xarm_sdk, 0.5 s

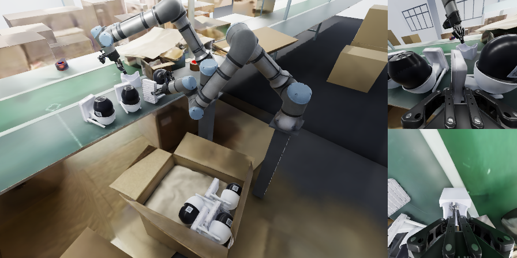R 227 -851 110, -27 21 -94, -62 -79 0, 8. L 285 -508 87, 9 -88 -46, -99 -3 -15, 25. Camera 1049 344 756, -61 -43 -66, -57 82 0
right.set_servo_cartesian([227.3, -851.2, 109.7, -179.9, 19.9, -38.0])
right.set_gripper_position(73)
left.set_servo_cartesian([284.9, -508.0, 86.9, -162.5, -61.1, -103.6])
left.set_gripper_position(245)

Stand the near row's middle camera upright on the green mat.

right.set_servo_cartesian([227.4, -851.3, 109.6, -179.9, 19.9, -38.1])
right.set_gripper_position(5)
left.set_servo_cartesian([285.3, -505.6, 79.2, -163.8, -62.7, -102.1])
left.set_gripper_position(1)
